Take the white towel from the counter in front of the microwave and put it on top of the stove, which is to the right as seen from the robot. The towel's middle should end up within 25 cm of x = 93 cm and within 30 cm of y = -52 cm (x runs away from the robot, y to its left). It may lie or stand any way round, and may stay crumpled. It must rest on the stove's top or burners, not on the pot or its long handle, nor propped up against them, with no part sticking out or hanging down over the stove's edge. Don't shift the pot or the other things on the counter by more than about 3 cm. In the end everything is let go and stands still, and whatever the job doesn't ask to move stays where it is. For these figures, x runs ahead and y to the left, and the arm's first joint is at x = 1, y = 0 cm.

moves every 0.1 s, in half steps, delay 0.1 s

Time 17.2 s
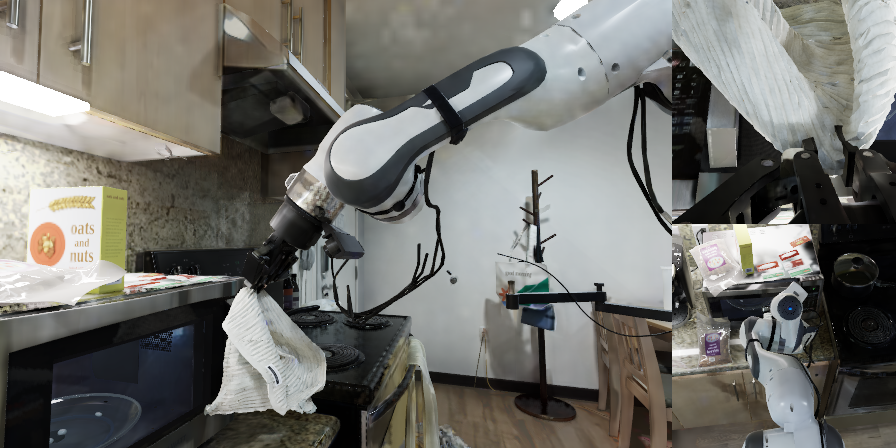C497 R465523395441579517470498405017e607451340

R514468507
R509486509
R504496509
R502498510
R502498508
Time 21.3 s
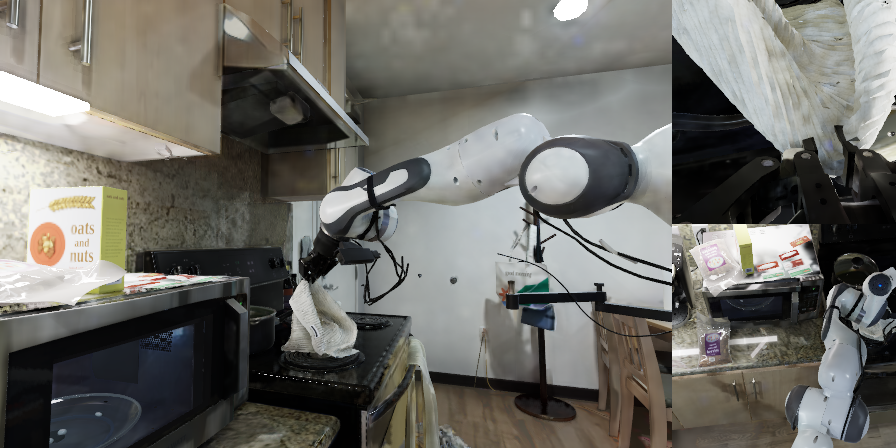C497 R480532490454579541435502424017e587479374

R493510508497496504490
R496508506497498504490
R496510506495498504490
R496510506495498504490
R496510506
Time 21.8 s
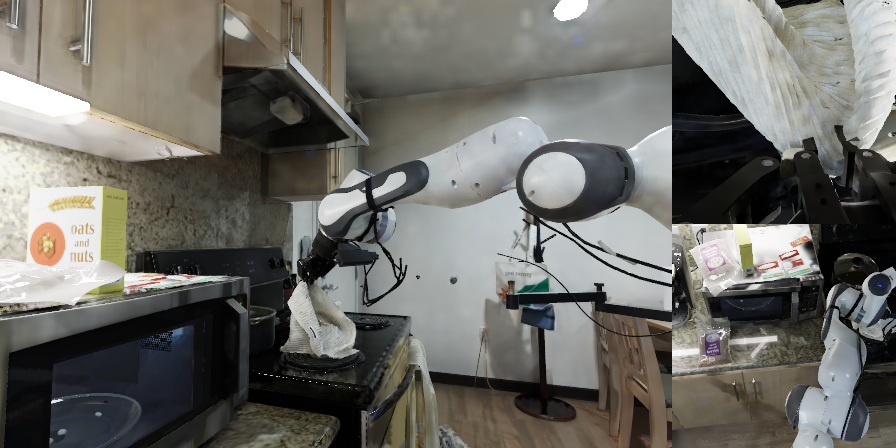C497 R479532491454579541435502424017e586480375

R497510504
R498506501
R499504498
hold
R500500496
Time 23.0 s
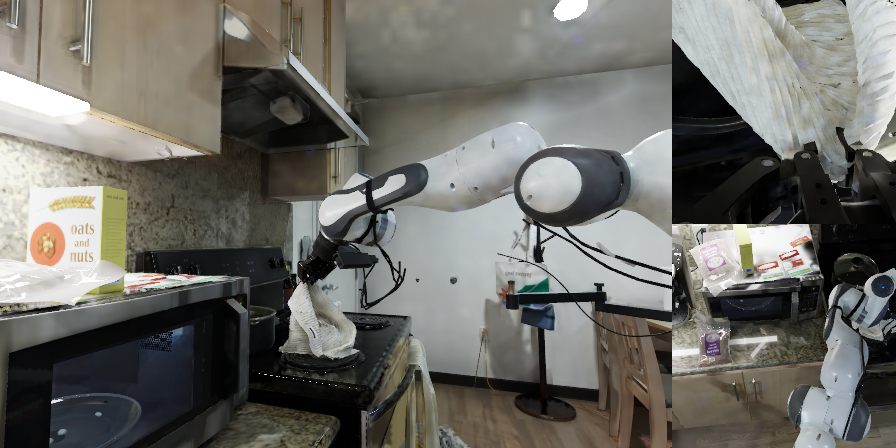C497 R478534491452578540436500423017e586482376

R505496496499500498540
R505494497500500500540
R514482491502500499540
R519470484502500499540
R536456472502500499536
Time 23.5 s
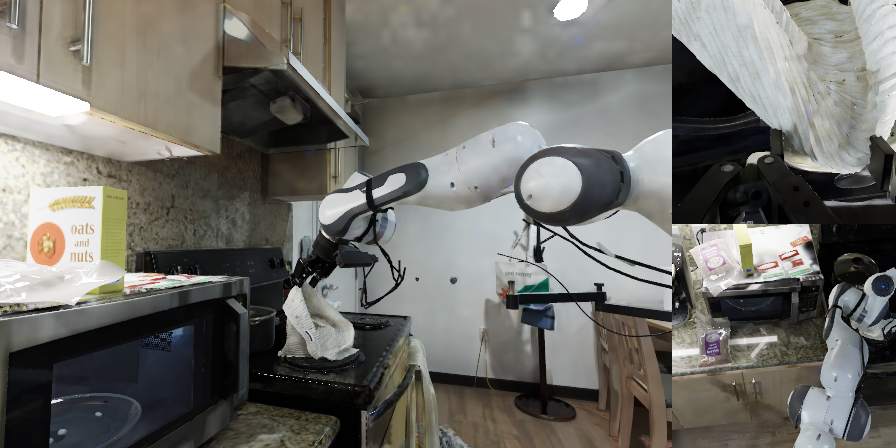C497 R478533491452579539436500423056e587481376

R553448458499500498527
R574444441499500498519
R590440427498500496510
R597446419
R601452418
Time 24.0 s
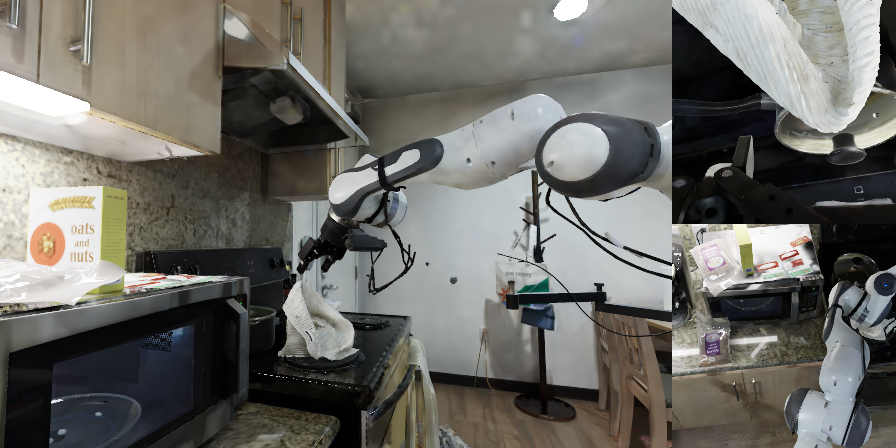C497 R485522486451578539436499423088e592472371

R596464422
R588474428
R569488448
R548500466
R531506481
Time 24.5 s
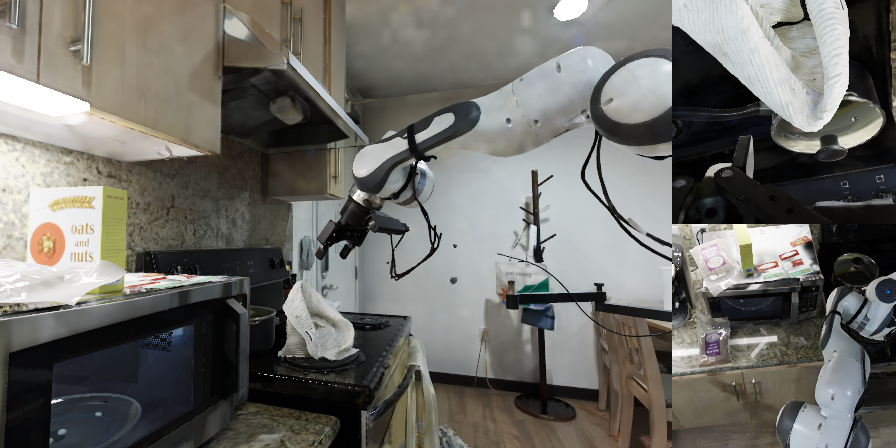C497 R496514475452579537437498422088e602460361

R521510493
R514508498506502499500
R512506497
R509502496
R505498497
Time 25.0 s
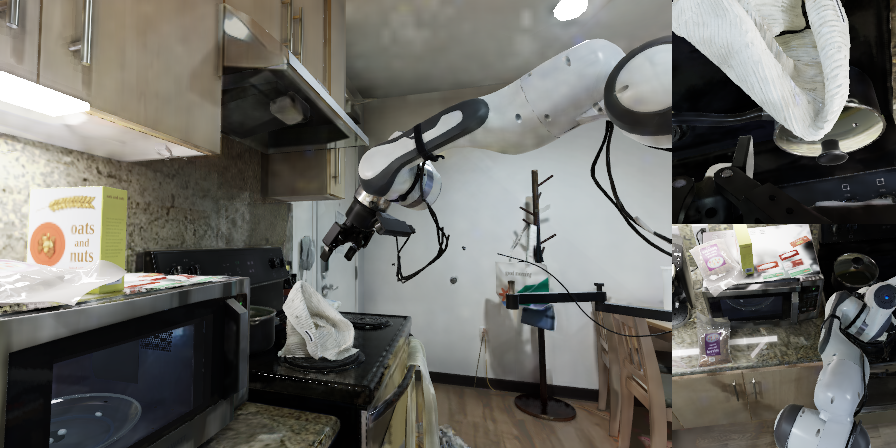C497 R499515474452579539436499423088e605458358

R504496500
R501498502
hold
R499502503
R497502504
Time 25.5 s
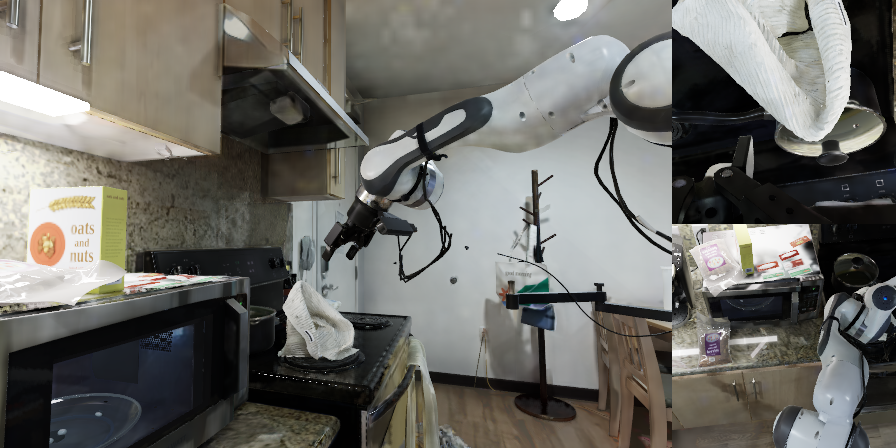C497 R500515473453579540437501423088e605457357

R497502504
R497502504
R497502504
R497500504
R497500504
R497500504
R497500504
R497500504
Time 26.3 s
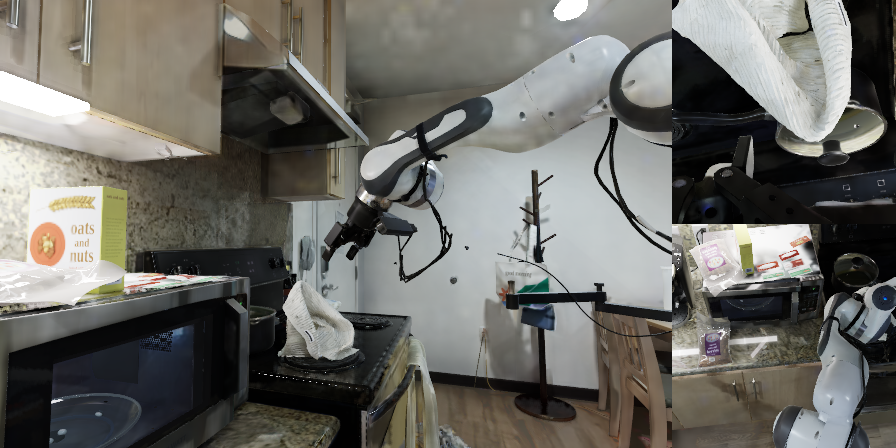C497 R500515473453579540436501423088e605457358

R497500504
R497500504
R497498504
R497498504
R497498504
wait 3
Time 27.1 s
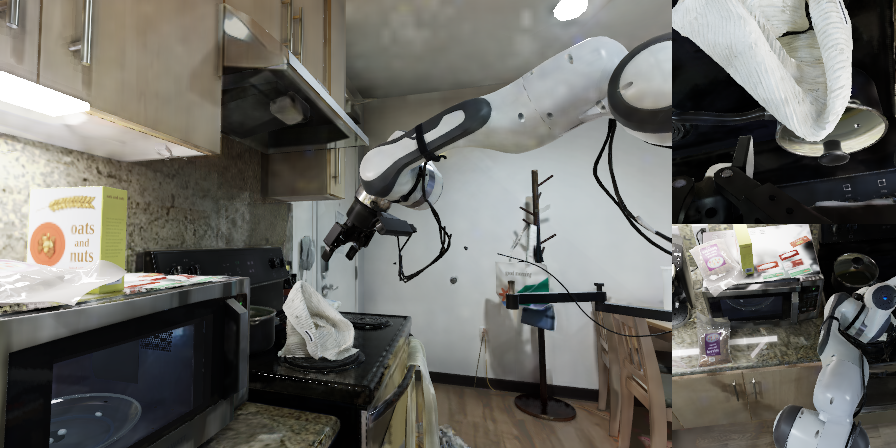C497 R500515474453579540436501423088e605457358

hold
hold
hold
hold
hold
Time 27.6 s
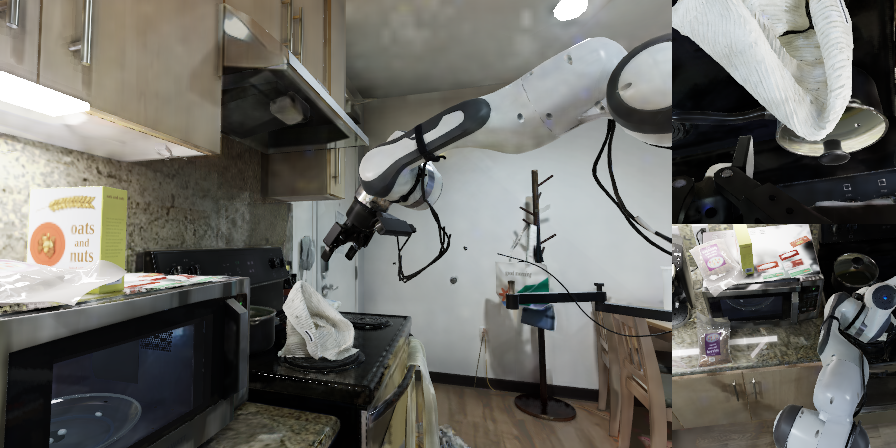C497 R500515474453579540436501423088e605457358

hold
hold
hold
hold
hold
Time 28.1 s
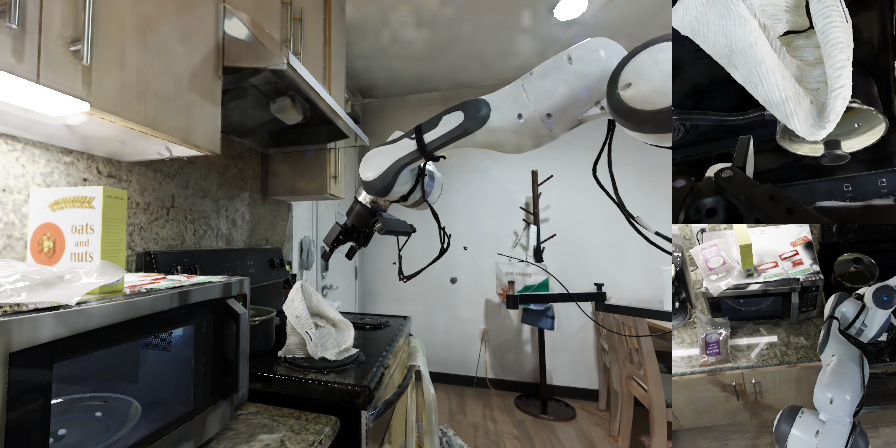C497 R500515474453579540436501423088e605457358

hold
hold
hold
hold
hold
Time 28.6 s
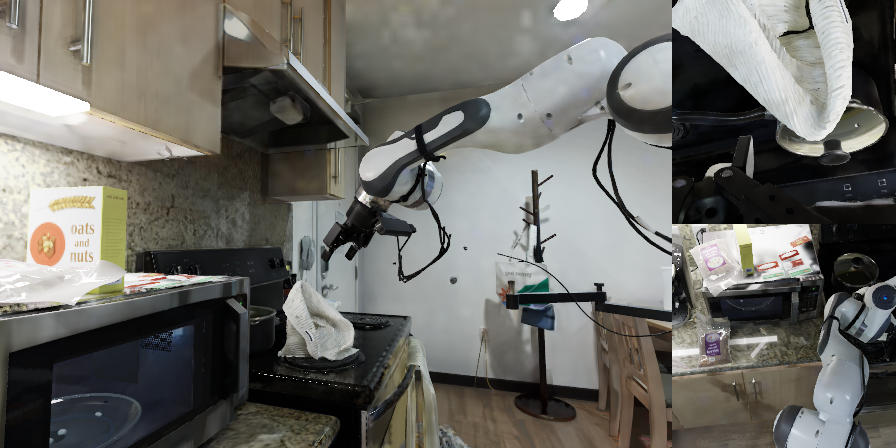C497 R500515474453579540436501423088e605457358

done
